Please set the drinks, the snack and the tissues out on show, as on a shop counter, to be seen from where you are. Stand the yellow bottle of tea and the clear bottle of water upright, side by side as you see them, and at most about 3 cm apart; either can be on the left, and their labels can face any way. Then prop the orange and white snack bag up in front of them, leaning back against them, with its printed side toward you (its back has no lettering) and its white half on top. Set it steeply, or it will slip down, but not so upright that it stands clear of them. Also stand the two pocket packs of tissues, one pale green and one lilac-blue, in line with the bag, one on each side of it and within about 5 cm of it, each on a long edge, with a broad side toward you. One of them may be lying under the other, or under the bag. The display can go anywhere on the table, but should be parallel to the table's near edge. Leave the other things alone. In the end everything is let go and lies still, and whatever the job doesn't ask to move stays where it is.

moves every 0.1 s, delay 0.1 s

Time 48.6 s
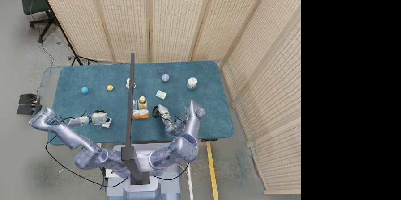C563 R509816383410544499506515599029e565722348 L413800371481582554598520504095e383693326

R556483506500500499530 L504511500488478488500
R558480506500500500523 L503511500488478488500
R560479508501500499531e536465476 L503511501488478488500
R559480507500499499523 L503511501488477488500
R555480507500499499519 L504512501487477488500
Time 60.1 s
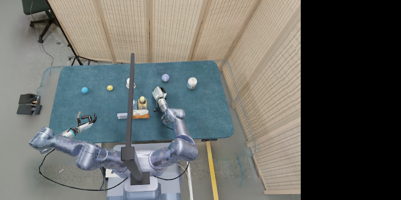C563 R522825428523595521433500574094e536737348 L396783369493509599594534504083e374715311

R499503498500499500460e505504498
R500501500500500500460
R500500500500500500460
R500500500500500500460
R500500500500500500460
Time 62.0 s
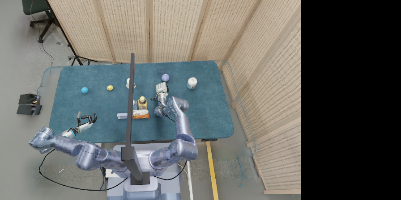C563 R524812425490599503479495598071e538719355 L396783369493509599594534504083e374715311

R498494485499526515490
R497494482500527514490e496503499
R495495478502527514490
R494496477503527514490
R495497476505527513490
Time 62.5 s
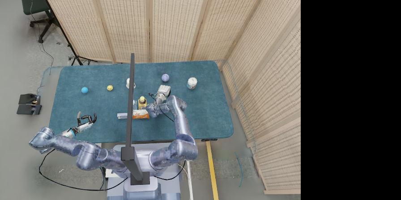C563 R523809417469594513523495597071e536720355 L396783369493509599594534504083e374715311

R493496476506527512490
R494498474507526512490
R494498475508525512490
R495499474509525512490
R494499475510525512490
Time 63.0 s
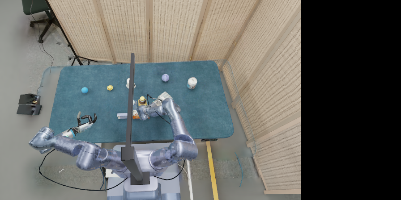C563 R520807404460579545570495571071e529727352 L396783369493509599594534504083e374715311

R494501475510524513490
R494501476511523513490
R495503476511522514490
R496505476511522515490
R496507477511521515490
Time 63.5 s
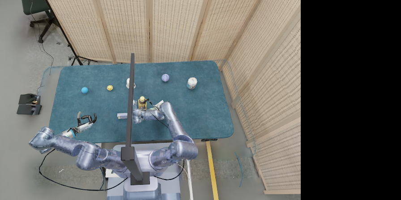C563 R517807394466559573592505539071e525733349 L396783369493509599594534504083e374715311

R496508477512520515490e498508495
R496511480511518515490e500505497
R496514482509515514490
R497518486507512512490
R497521489506510510490
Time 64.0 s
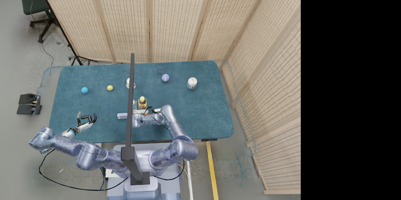C563 R516812385481534592596527510071e526738346 L396783369493509599594534504083e374715311

R498519494504506506490e496503498
R498517497501502503490e494498500
R499511500
R500507500
R499504499
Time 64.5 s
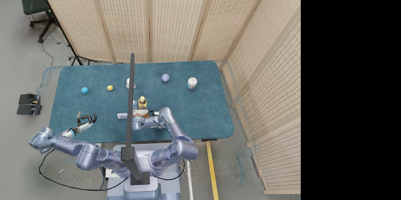C563 R516820383486529595594534504071e525740344 L396783369493509599594534504083e374715311

hold
R500500500500500500528
R500500500500499500528
R500500500500499500522
R500500500500500500505e497496502
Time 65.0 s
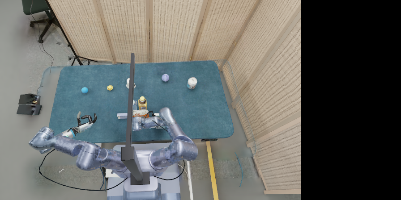C563 R515821383485529595594535504085e525741344 L396783369493509599594534504083e374715311

Re497496502
hold
hold
hold
hold
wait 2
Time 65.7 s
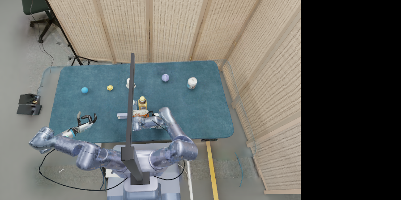C563 R516821383485529595594534504086e524740345 L396783369493509599594534504083e374715311

hold
hold
R500493493
R500485485
R505476479
R509469477e507483511
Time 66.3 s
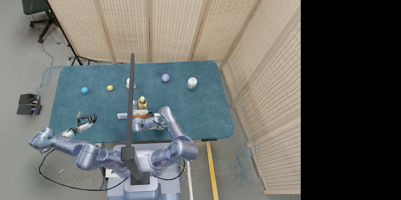C563 R515817379485528595594535505086e526738346 L396783369493509599594534504083e374715311

R527470496e522474517
R543474516
R552478527
R549482527
R541485524
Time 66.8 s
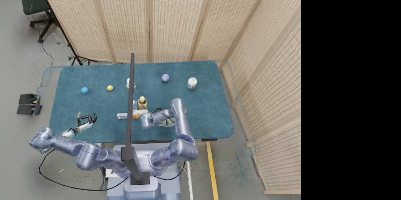C563 R532804382484529594594534505086e541727353 L396783369493509599594534504083e374715311

R535487520
R524491514
R519493511
R509497505
R504499502
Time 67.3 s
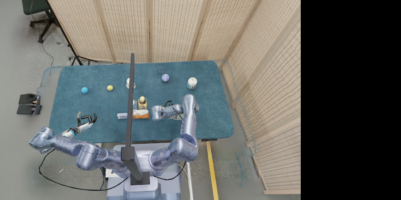C563 R545798391485529595594534504086e554718353 L396783369493509599594534504083e374715311

hold
hold
hold
hold
hold
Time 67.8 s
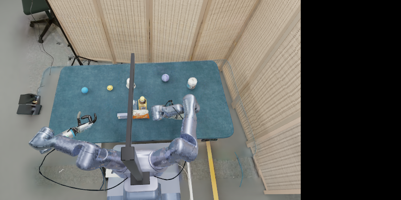C563 R545798391485529595594535504086e554718353 L396783369493509599594534504084e374715311

hold
hold
hold
hold
hold
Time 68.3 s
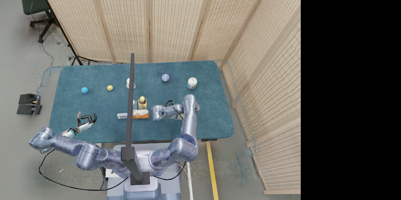C563 R545798391485529595594535504086e554718353 L396783369493509599594534504084e374715311

hold
hold
hold
hold
hold
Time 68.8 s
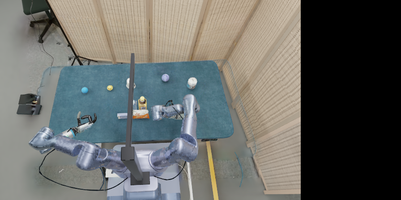C563 R545798391485529595594535504086e554718353 L396783369493509599594534504084e374715311

done
